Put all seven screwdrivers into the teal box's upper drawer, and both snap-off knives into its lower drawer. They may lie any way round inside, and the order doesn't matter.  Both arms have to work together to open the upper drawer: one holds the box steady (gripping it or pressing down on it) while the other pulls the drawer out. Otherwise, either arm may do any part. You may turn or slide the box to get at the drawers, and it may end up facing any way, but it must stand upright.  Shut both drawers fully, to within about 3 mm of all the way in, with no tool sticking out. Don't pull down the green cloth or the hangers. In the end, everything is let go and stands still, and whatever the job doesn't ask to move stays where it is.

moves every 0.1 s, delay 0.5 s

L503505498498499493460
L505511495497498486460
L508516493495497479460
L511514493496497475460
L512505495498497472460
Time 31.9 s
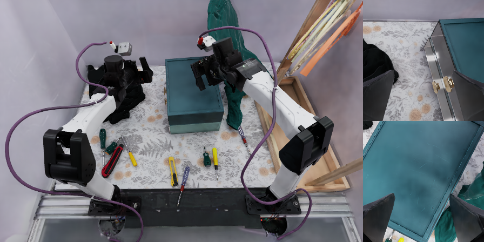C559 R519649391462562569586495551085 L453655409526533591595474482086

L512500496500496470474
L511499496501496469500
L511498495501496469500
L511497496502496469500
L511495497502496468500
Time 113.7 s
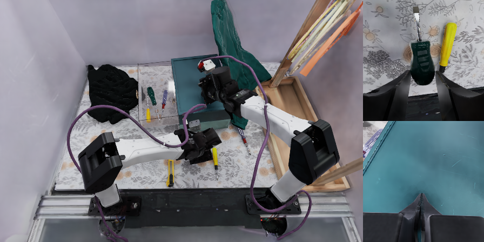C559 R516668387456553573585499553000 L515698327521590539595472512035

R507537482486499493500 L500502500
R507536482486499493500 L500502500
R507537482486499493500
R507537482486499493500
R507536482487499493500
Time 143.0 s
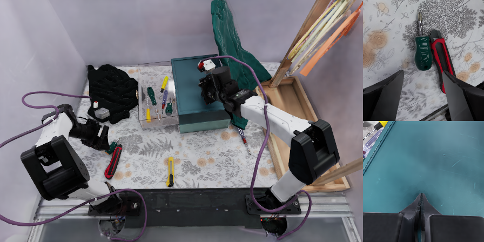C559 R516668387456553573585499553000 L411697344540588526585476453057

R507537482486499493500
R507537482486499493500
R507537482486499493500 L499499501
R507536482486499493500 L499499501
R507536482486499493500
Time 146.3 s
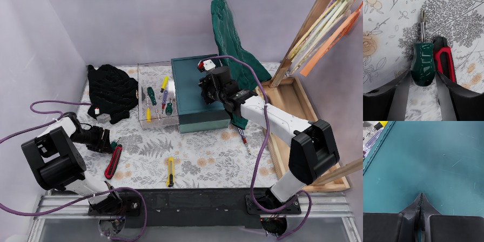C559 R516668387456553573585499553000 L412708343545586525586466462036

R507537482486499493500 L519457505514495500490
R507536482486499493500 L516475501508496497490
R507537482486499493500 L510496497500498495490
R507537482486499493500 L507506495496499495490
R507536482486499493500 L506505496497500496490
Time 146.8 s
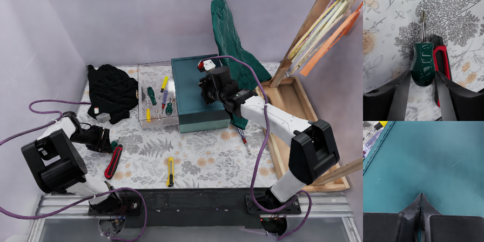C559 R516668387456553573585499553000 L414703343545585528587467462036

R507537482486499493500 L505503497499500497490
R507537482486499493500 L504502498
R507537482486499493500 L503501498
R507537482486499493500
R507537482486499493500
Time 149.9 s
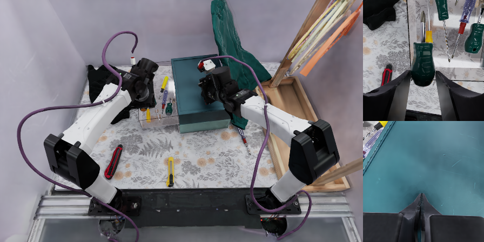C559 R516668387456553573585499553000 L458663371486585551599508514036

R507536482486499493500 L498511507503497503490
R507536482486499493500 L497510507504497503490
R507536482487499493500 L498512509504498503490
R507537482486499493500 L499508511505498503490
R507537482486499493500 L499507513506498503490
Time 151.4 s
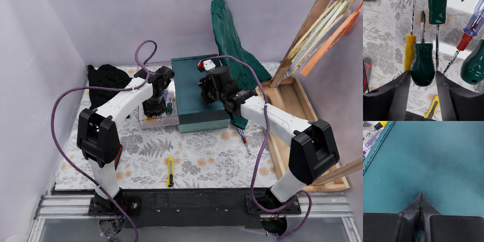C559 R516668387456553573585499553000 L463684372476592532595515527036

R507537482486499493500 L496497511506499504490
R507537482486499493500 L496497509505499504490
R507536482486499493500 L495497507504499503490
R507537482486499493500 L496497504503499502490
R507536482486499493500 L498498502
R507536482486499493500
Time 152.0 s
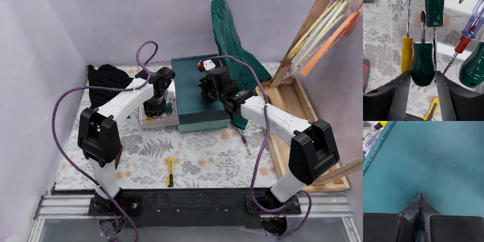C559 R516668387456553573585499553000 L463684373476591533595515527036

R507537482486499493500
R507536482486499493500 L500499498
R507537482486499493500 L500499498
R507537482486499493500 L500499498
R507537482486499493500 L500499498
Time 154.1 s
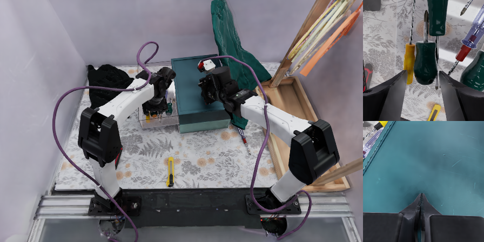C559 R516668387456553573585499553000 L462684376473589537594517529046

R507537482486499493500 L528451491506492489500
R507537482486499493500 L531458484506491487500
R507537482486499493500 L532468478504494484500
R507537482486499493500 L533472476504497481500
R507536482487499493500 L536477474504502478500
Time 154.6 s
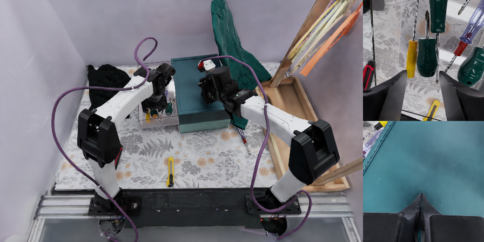C559 R516668387456553573585499553000 L463678376474589538594514531046

R507537482486499493500 L538484473504506477500
R507537482486499493500 L543497475506509479500
R507537482486499493500 L548504482508511481500
R507536482486499493500 L553510489512510484500
R507536482486499493500 L555512494514509485500
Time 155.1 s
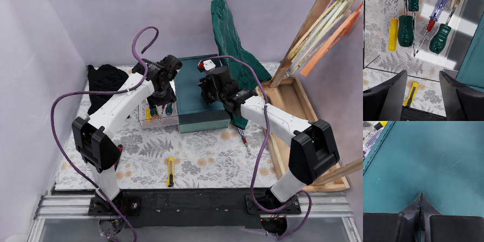C559 R516668387456553573585499553000 L475663370487589545593495536046

R507537482486499493500 L554511498516508486500
R507536482486499493500 L553511501518506488500
R507537482486499493500 L551509505521504489500
R507537482486499493500 L549509507522503490500
R507537482486499493500 L548509507522502491500
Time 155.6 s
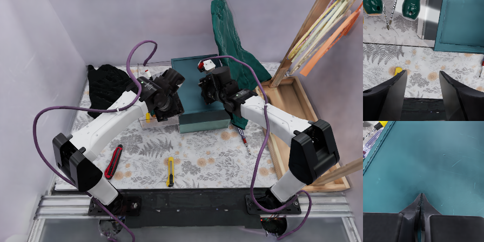C559 R516668387456553573585499553000 L487663356510586550594475524046

R507536482487499493500 L548508508523501490500
R507536482486499493500 L547506508523501490500
R507537482486499493500 L548510507522501492500
R507537482486499493500 L548513507521501494500
R507537482486499493500 L548516507520501496500
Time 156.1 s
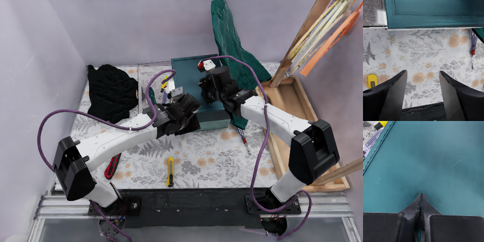C559 R516668387456553573585499553000 L504673349524577560593464508046

R507537482486499493500 L546519505518502500500
R507536482487499493500 L546518505518502503500
R507537482486499493500 L544516505517502504500
R507537482486499493500 L546514505516502507500
R507537482486499493500 L548508507515502509500
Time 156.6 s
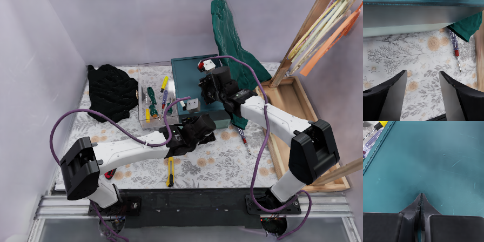C559 R516668387456553573585499553000 L520678346534560572590456494046

R507536482486499493500 L550504508513502512500
R507537482486499493500 L548507508512502517500
R507537482486499493500 L543514506510502521500
R507537482486499493500 L534520504508501524500
R507537482486499493500 L520521504506500522500
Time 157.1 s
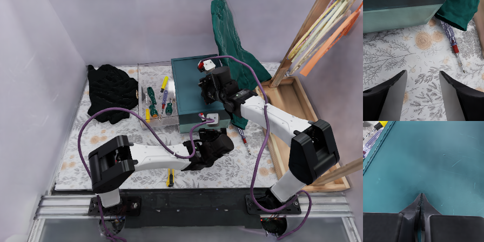C559 R516668387456553573585499553000 L534690343535552578592466482046

R507537482486499493500 L513519507505499518500
R507537482486499493500 L509515511504499514500
R507536482486499493500 L511511513504499510500
R507537482486499493500 L512511512503499508500
R507537482486499493500 L509512511503499508500
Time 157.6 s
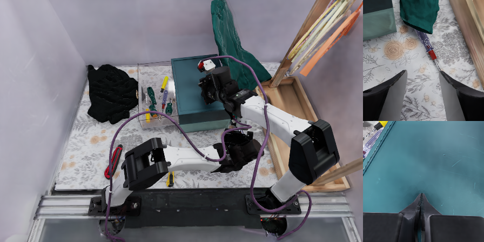C559 R516668387456553573585499553000 L554691343532548581595481474046

R507536482487499493500 L508512510503499507500
R507537482486499493500 L506512510503499506500
R507537482486499493500 L506511511503498506500
R507537482486499493500 L507510511503498505500
R507537482486499493500 L506509511503498505500
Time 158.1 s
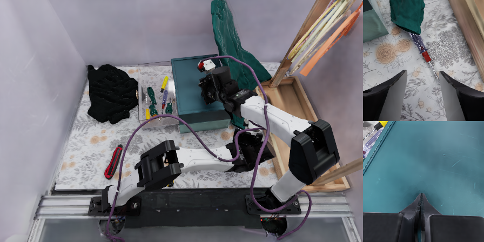C559 R516668387456553573585499553000 L560694344528550582596491472046

R507537482486499493500 L502510510503498505500
R507537482486499493500 L499509509503498505500
R507537482486499493500 L499508509503498504500
R507536482486499493500 L499507509503498504500
R507537482486499493500 L500507509503498504500
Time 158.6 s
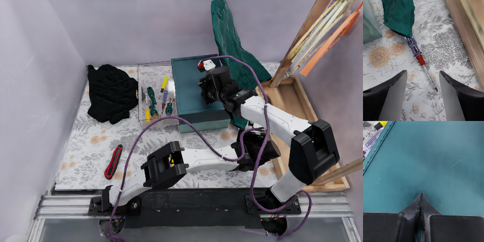C559 R516668387456553573585499553000 L564695345527550582596493472046

R507537482486499493500 L499507508502498503500
R507536482486499493500 L497506506501499503500
R507537482486499493500 L497502504
R507537482486499493500 L499498503
R507537482486499493500 L500498501
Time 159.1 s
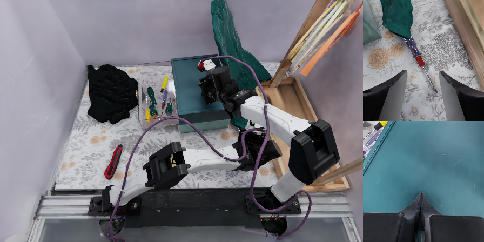C559 R516668387456553573585499553000 L564696345526550582596495472046

R507537482486499493500 L502498499
R507536482486499493500 L502498499
R507537482486499493500 L502498499
R507537482486499493500 L501499499
R507537482486499493500
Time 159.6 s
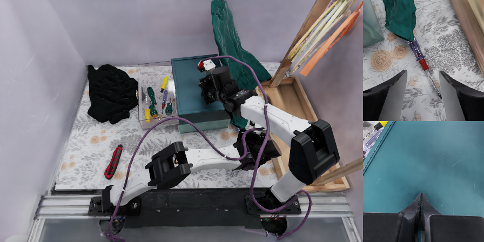C559 R516668387456553573585499553000 L563698347523550583596499473046

R507537482486499493500
R507537482486499493500 L502508504500499499500
R507537482486499493500 L504516509
R507537482486499493500 L505524512
R507536482486499493500 L505529514500498499500
R507536482486499493500 L505527512
R507537482486499493500 L506522508
R507536482486499493500 L507515505501500496500
R507536482486499493500 L508511504501500496500
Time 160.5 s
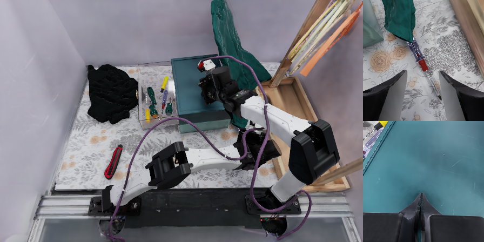C559 R516668387456553573585499553000 L564699348523550584596499474046

R507537482486499493500 L506510503501500496500
R507537482486499493500 L503513503
R507537482486499493500 L502511502500500499460
R507537482486499493500 L500511502500500500460
R507536482487499493500 L499511501499500500466
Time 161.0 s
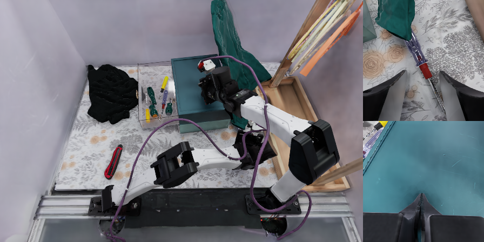C559 R516668387456553573585499553000 L564709351521550584597501476046

R507536482486499493500 L500511501499501500489
R507537482486499493500 L500511501499501500490
R507536482486499493500 L500511501499501500490
R507536482486499493500 L499511500
R507537482486499493500 L498511499
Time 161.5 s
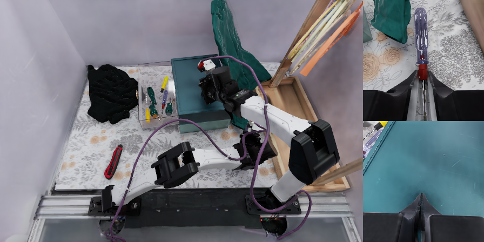C559 R516668387456553573585499553000 L565709352522549585597498476011

R507537482486499493500 L494500491498502502490
R507537482486499493500 L489490482498503503490
R507537482486499493500 L479489470498506503490
R507536482486499493500 L472488460498508504490
R507537482486499493500 L473486457498509503490
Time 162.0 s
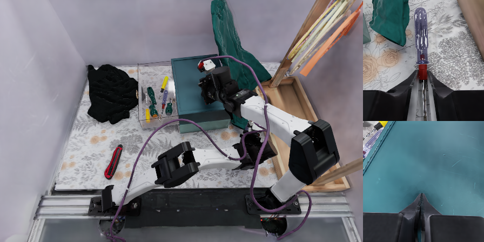C559 R516668387456553573585499553000 L566709352523548585597497476011

R507537482486499493500 L478480456499510501490
R507536482486499493500 L481474458499509499490
R507537482486499493500 L483472465499508498490
R507537482486499493500 L487468470501506492490
R507536482486499493500 L491464475502503487490
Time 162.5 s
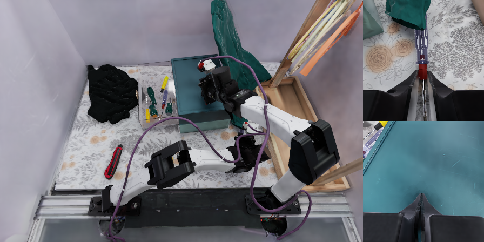C559 R516668387456553573585499553000 L558709348524548584596499474011

R507536482486499493500 L494461479503502483490
R507536482486499493500 L502460484503501483490
R507536482486499493500 L505460488504499481490
R507537482486499493500 L505461491504498481490
R507537482486499493500 L502464491504498482490
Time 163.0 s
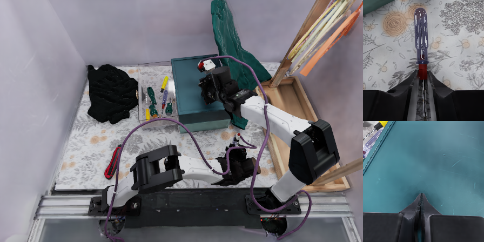C559 R516668387456553573585499553000 L547709335528552581594502465011

R507536482486499493500 L501464492504497483490
R507536482486499493500 L503462493504497482490
R507537482486499493500 L503461494504496482490
R507537482486499493500 L502462494504496483490
R507537482486499493500 L503463495504496485490
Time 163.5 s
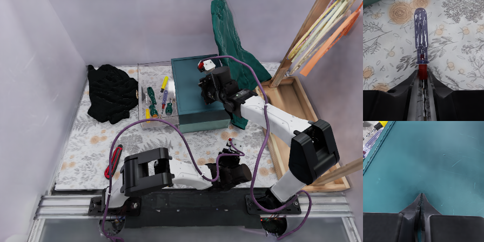C559 R516668387456553573585499553000 L543707330535549580593495463011

R507536482486499493500 L505465496504497487490
R507537482486499493500 L506467497504497488490
R507537482486499493500 L506469498503498489490
R507537482486499493500 L505470498503498490490
R507537482486499493500 L505470498503498491490
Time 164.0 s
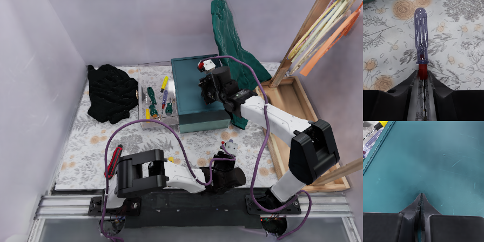C559 R516668387456553573585499553000 L541706328538545581592488464011

R507537482486499493500 L505472499503498492490
R507537482486499493500 L504480499502498494490
R507536482486499493500 L502492501501499497490
R507537482486499493500
R507536482487499493500 L500503500
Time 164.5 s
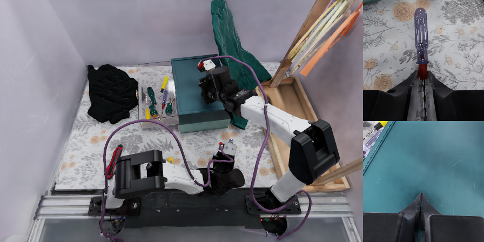C559 R516668387456553573585499553000 L541703327539542582592484464011

R507537482486499493500 L500504500
R507537482486499493500 L500504500
R507537482486499493500 L500504500
R507537482486499493500 L500504500
R507537482486499493500 L500504500
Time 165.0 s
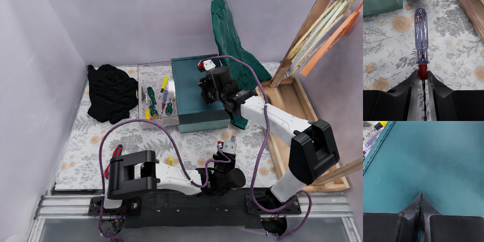C559 R516668387456553573585499553000 L542696327541537584591478465011

R507536482486499493500 L500504500
R507537482486499493500 L500504499
R507537482486499493500 L500504499
R507537482486499493500 L500503499
R507537482486499493500 L500504500
R507537482486499493500 L500503500
R507537482486499493500 L500503499
R507537482486499493500 L500503499
R507537482486499493500 L500503499
R507537482486499493500 L500502500
R507537482486499493500
R507536482486499493500
R507536482486499493500
R507536482486499493500
R507537482486499493500 L492492498500497499490
R507536482486499493500 L484484497501495498490
R507537482486499493500 L473469498501490499490
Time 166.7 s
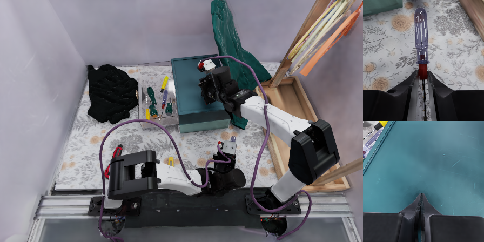C559 R516668387456553573585499553000 L542697327541537583591478465011

R507537482486499493500 L463453500502486500490
R507537482486499493500 L458437505502482502490
R507536482486499493500 L456430509503479504490
R507537482486499493500 L456433514502479506490
R507537482486499493500 L450440517502480509490
R507537482486499493500 L445453520501482511490
R507536482486499493500 L443458524501484511490
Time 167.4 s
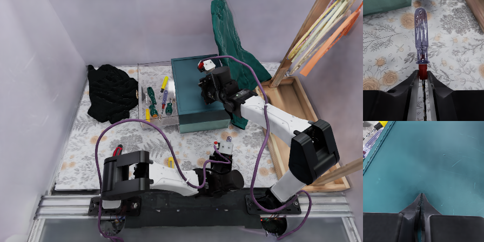C559 R516668387456553573585499553000 L537693326536539585593479470011

R507537482486499493500 L444461529501486508490
R507536482486499493500 L446462531501488505490
R507536482486499493500 L450462531501490503490
R507536482486499493500 L454467532500493501490
R507537482486499493500 L456475532499496502490
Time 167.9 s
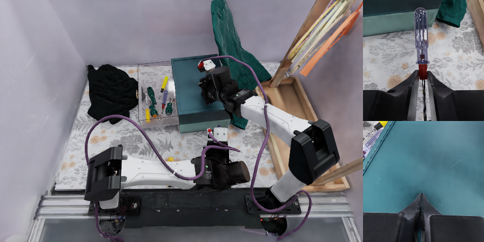C559 R516668387456553573585499553000 L527674329519542589598483487011

R507537482486499493500 L459483531497498502490
R507537482486499493500 L461488531497499501490
R507537482486499493500 L466490532496501500490
R507537482486499493500 L468491531497502499490
R507537482486499493500 L469490532497502498490
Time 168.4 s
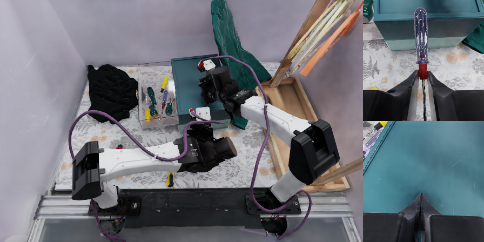C559 R516668387456553573585499553000 L511664341505543590599486501011

R507537482486499493500 L470489531498502497490
R507537482486499493500 L472489531498503497490
R507537482486499493500 L473492532498503496490
R507537482486499493500 L475495533499503495490
R507537482486499493500 L477496533499503495490
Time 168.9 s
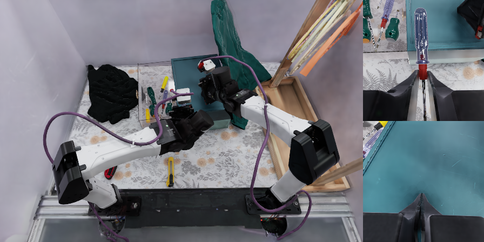C559 R516668387456553573585499553000 L497661355501548588599487506011

R507537482486499493500 L479499533501503494490
R507537482486499493500 L481500535502502493490
R507537482486499493500 L483504536503502492490
R507537482486499493500 L486509538503502492490
R507537482486499493500 L488514539504502491490
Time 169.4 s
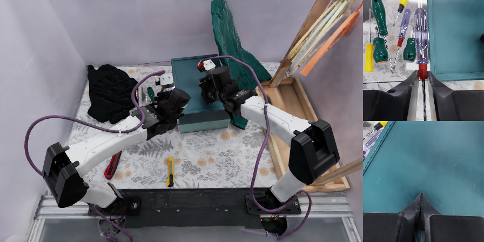C559 R516668387456553573585499553000 L485661369500552586598485509011

R507536482486499493500 L491516538504502491490
R507536482486499493500 L491516539505501491490
R507537482486499493500 L493513538506501490490
R507537482486499493500 L494510536507501491490
R507536482486499493500 L496506528507501492490
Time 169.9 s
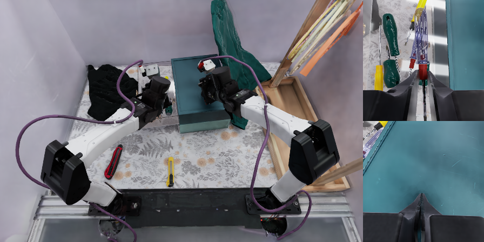C559 R516668387456553573585499553000 L475664382502552586597478511011

R507537482486499493500 L499505520506501494490
R507537482486499493500 L501505513506501495490
R507536482486499493500 L502506509505501496490
R507537482486499493500 L500507508504501497490
R507536482487499493500 L499505508504500497490
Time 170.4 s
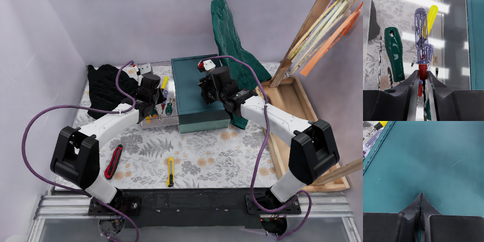C559 R516668387456553573585499553000 L470675395505551586595470513011

R507537482486499493500 L499503508504500497490
R507537482486499493500 L499502507504500498490
R507537482486499493500 L499502507503500498490
R507536482486499493500 L498503506503500498490
R508537482486499493500 L498501505503500498490
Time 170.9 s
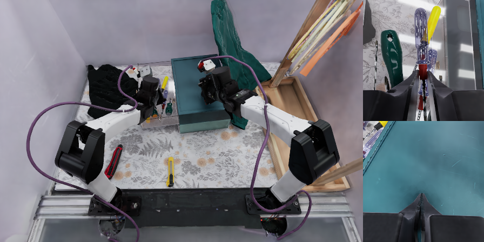C559 R516668387456553573585499553000 L470680398507549587594467511011

R507537482486499493500 L497499504503500498490
R507537482486499493500 L498497504
R507537482486499493500 L498496504
R507537482486499493500 L498496504
R507536482486499493500 L498496503
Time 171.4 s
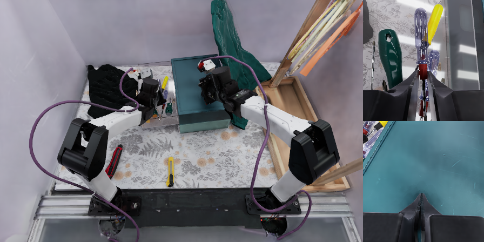C559 R516668387456553573585499553000 L470683399507548587593466511011

R507537482486499493500 L498497503
R507537482486499493500 L499498502
R507537482486499493500
R507537482486499493500
R507537482486499493500
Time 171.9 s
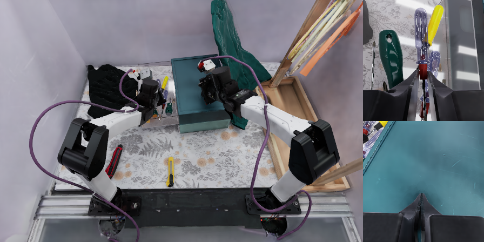C559 R516668387456553573585499553000 L469683399507547588593465511011

R507537482486499493500
R507537482486499493500
R507536482487499493500 L500500499500500500514
R507536482486499493500 L500500499500500500514
R507537482486499493500 L500500499500500500513
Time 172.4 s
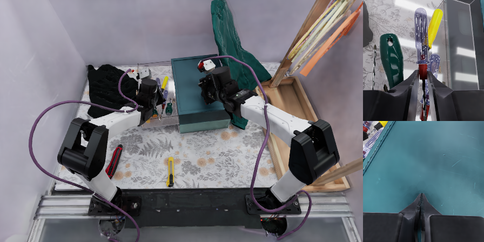C559 R516668387456553573585499553000 L469683400508546589593464510011

R507537482486499493500
R507537482486499493500 L499490498499499500500
R507537482486499493500 L498479498498499499500
R507537482486499493500 L493466495497496492500
R507537482486499493500 L489452493496493485500
R507536482487499493500 L484445491497490478476
R507537482486499493500 L483448489496489474476
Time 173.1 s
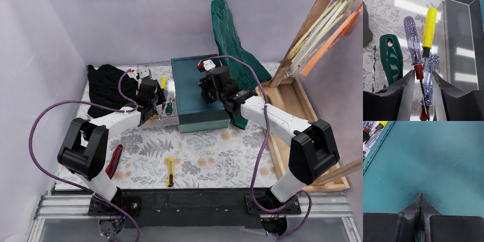C559 R516668387456553573585499553000 L469682400508545589593464510024

R507537482486499493500 L481460486495488473486
R507536482486499493500 L481469484494488472500
R507537482486499493500 L477472484496487472500
R507537482486499493500 L474471483498486472500
R507537482486499493500 L469475482498488472500
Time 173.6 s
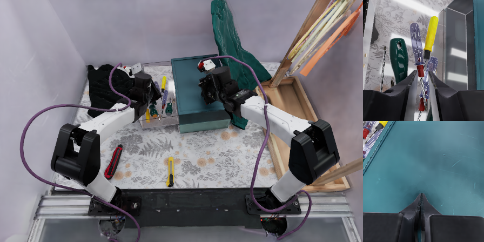C559 R516668387456553573585499553000 L465673399507548588588455517007

R507537482486499493500 L467484479496491471500
R507536482486499493500 L469497480493495471500
R507537482486499493500 L474506480491498470500
R507536482487499493500 L485515481491500469500
R507537482486499493500 L493521482492500468500
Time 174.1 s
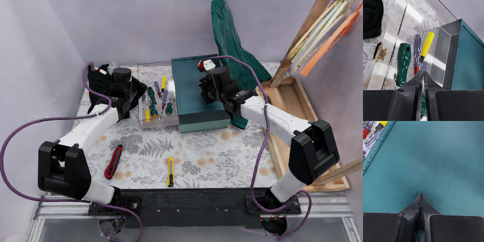C559 R516668387456553573585499553000 L454661396507546588566431531000

R507537482486499493500 L499524484494498468500
R507537482486499493500 L500520488497496469500
R507536482487499493500 L501515493500495472500
R507537482486499493500 L501510497502495476500
R507537482486499493500 L502506500502496479500
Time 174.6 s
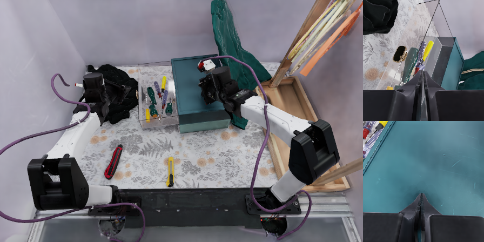C559 R516668387456553573585499553000 L438662391512549587537417542000

R507537482486499493500 L503503502502497484500
R507537482486499493500 L504503503502498488500
R507537482486499493500 L505504502501499492500
R507537482486499493500 L506505502501500494500
R508537482486499493500 L506506502501500496500
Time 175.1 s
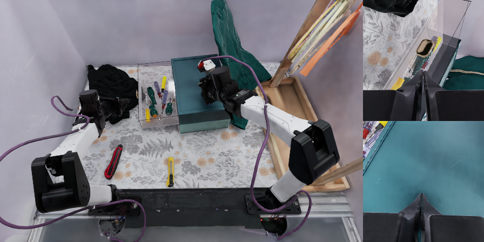C559 R516668387456553573585499553000 L436675385520550584506414550000

R507537482486499493500 L507507501500501496500
R507537482486499493500 L507508501500501497500
R507537482486499493500 L506506501500501497500
R508537482486499493500 L506504501
R507536482486499493500 L506502500
